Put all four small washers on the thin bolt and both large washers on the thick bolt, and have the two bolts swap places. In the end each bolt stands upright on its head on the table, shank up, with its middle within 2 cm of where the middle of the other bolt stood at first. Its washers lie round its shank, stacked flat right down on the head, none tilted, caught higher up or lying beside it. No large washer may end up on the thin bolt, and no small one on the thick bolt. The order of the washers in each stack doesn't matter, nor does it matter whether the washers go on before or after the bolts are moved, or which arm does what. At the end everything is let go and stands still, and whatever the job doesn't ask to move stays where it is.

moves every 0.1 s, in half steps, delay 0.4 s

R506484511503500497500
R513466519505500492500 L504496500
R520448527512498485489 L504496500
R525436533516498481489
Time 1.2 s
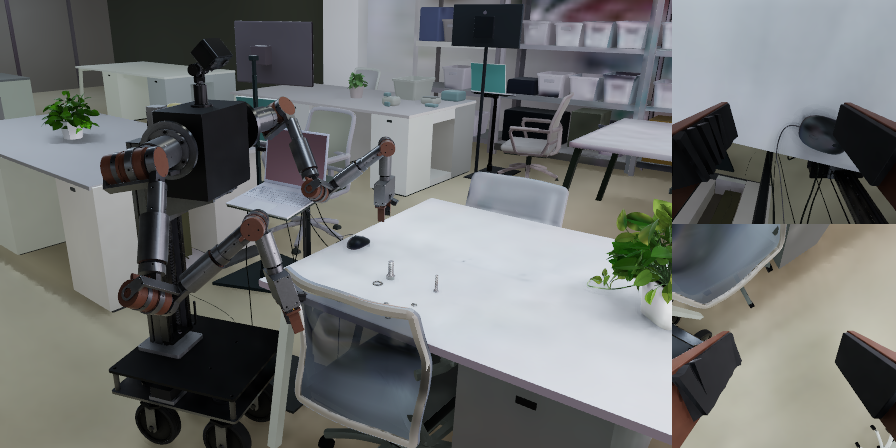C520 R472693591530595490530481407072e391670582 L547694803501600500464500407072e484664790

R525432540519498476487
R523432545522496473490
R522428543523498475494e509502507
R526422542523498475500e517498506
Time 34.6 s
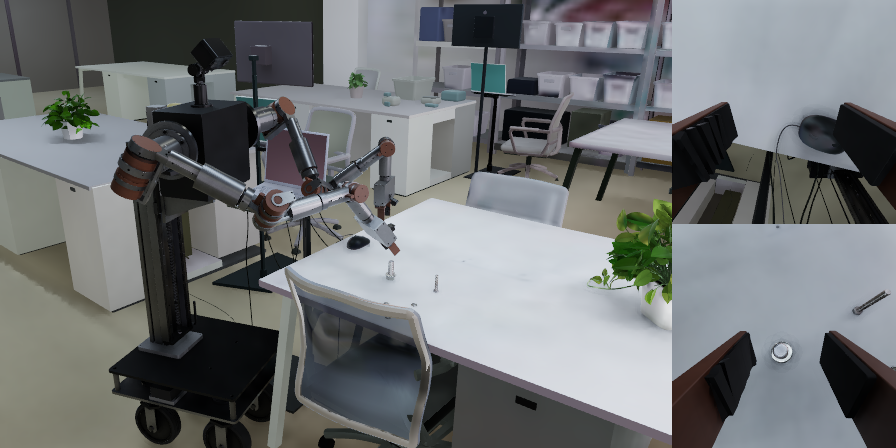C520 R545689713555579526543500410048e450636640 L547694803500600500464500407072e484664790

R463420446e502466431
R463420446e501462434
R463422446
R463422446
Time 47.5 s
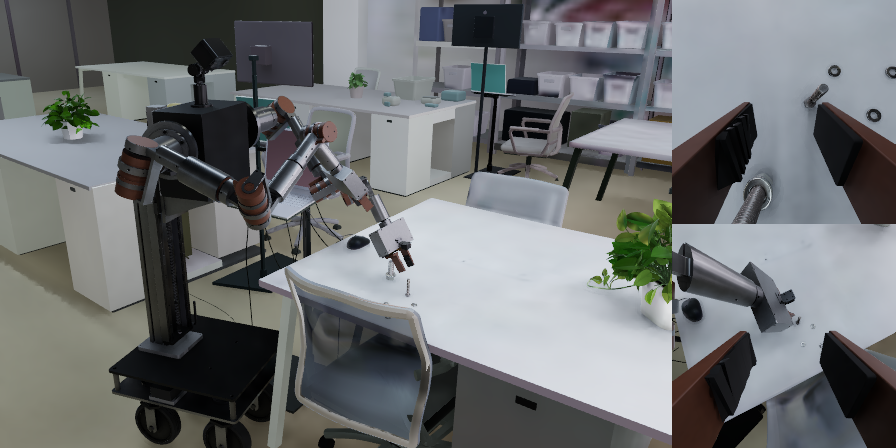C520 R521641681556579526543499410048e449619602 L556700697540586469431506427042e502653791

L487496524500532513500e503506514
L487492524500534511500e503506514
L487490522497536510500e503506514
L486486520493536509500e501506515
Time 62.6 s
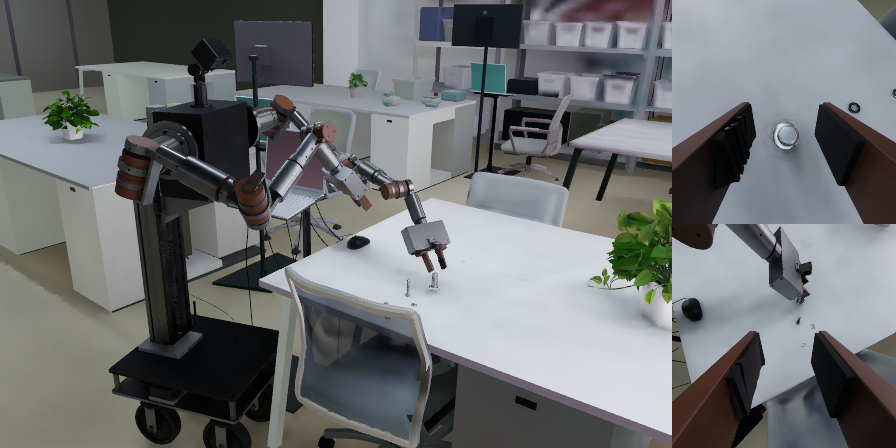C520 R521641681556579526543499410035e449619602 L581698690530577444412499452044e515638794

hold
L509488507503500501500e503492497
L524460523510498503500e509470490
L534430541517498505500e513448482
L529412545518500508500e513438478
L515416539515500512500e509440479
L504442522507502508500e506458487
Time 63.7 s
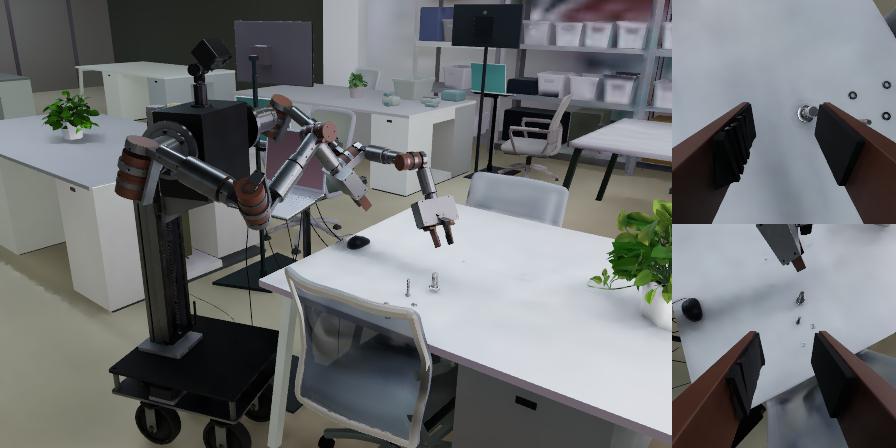C520 R521641681556579526543499410035e449619602 L588678701524586456412501453044e518625790

hold
R506510500503500501500e497506499
R523534504504498500500e494522502
R543566506507498502500e489540506
R558602500507500502500e484556508
R564632495507500502500e479568512
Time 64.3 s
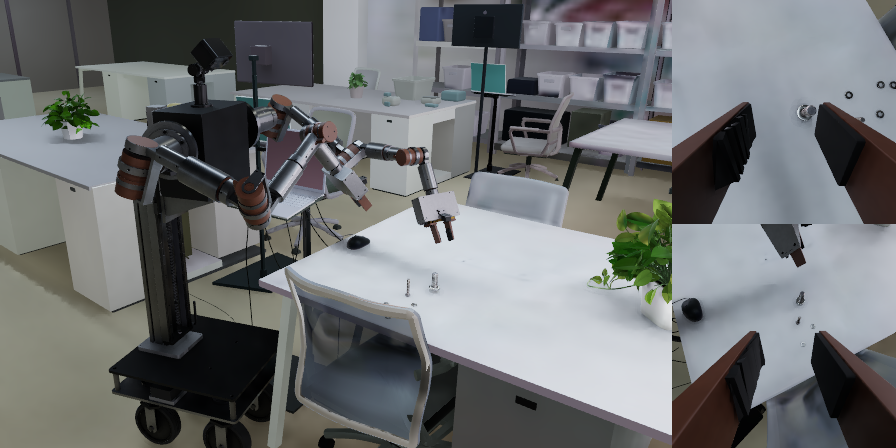C520 R521641681556579526543500410035e449620602 L587678701524587456412500453044e518623790

R561656486504500500500e473576512
R550672475502502499500e467578514
R535680468499502498500e464574513
R520674463495502498500e464566513
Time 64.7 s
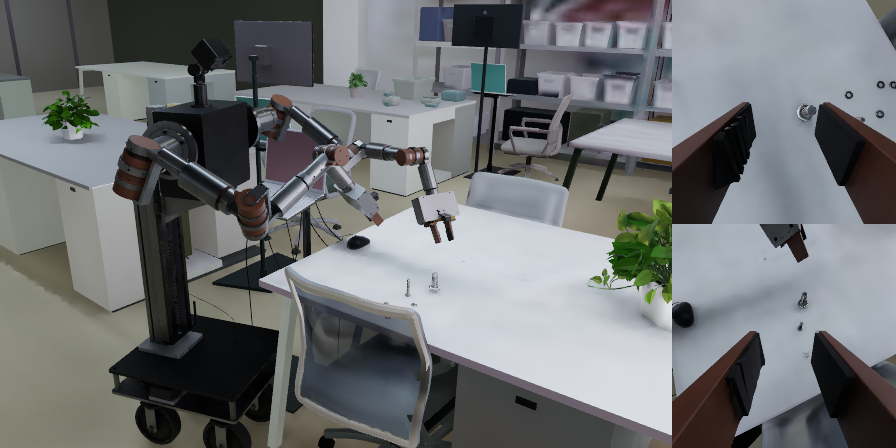C520 R532657682556577531544504410035e446629603 L587678701524587456412500453044e518623790

R505654462493502498500e467556514
R495620470e472544510
R493574481496500501500e483526506
R495530493e495508504
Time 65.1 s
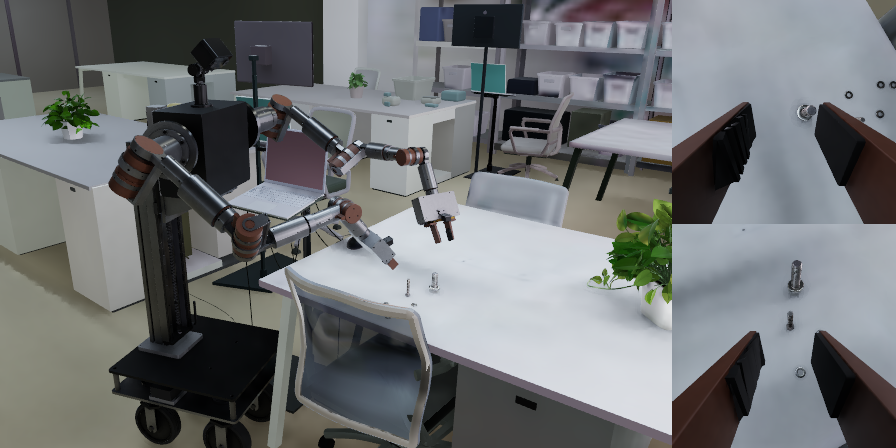C520 R542692676558575531544503410035e440644605 L587678701524587456412500453044e518623790

R498506501
R500500500
hold
hold
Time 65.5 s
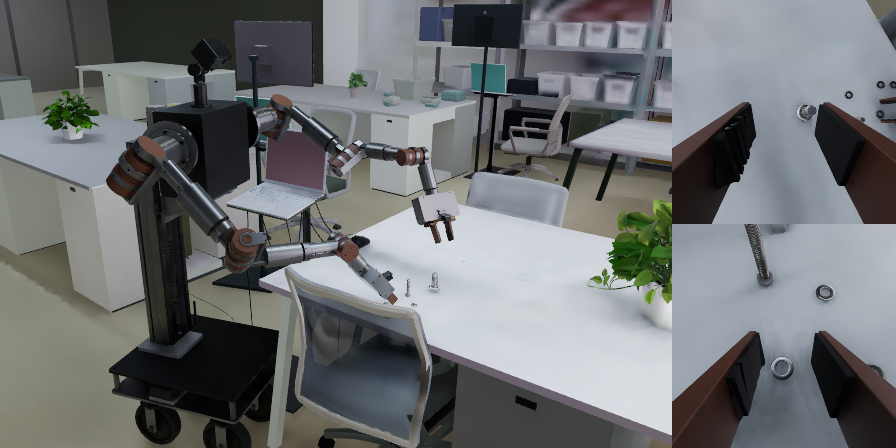C520 R542714670558577528543500410035e435652607 L587678701524587456412500453044e518623790

R498502501
R499504503
R499504503
R497504503
R496504501
R498504501
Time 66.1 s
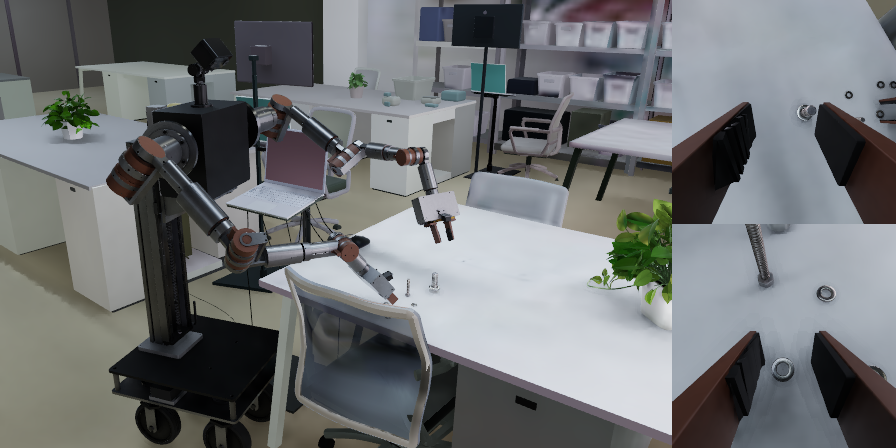C520 R542714671558576528544500410035e435652607 L587678701524587456412500453044e518623790

R498504501
R498506501
R497506503
R496504501
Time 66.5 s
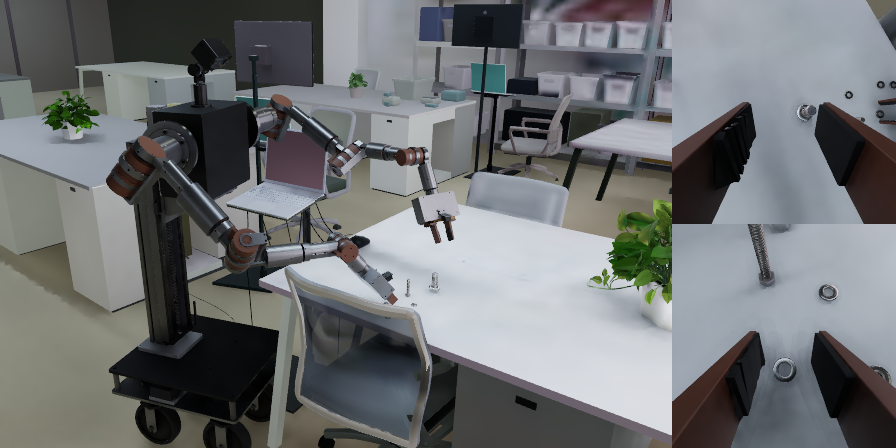C520 R542714671558576528544500410035e435652608 L587678701524587456412500453044e518623790

hold
R500504500
R500504500
hold
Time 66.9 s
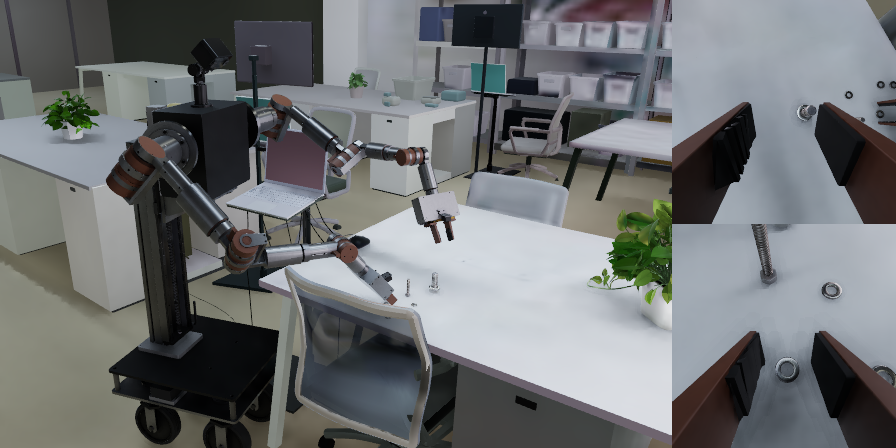C520 R541715671558576528544500410035e434653608 L587678701524587456412500453044e518623790

R499504498
hold
R500504500
hold
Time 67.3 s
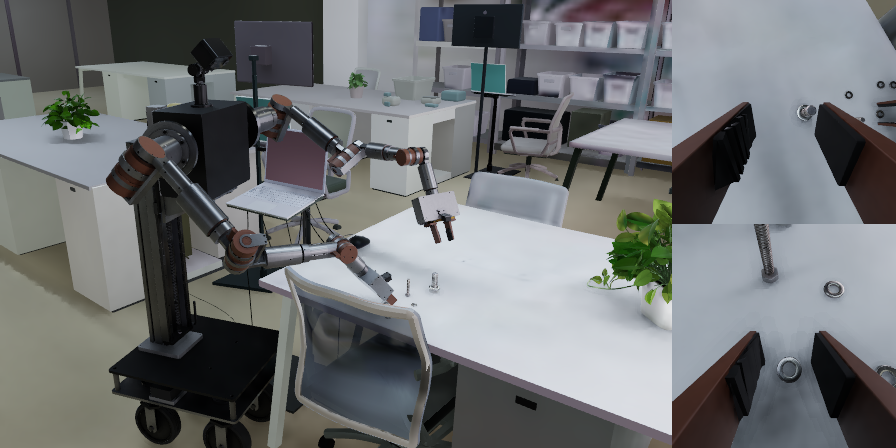C520 R541715672558576528544500410035e434653608 L587678701524587456412500453044e518623790

R498502501
R500500500
hold
R498500501
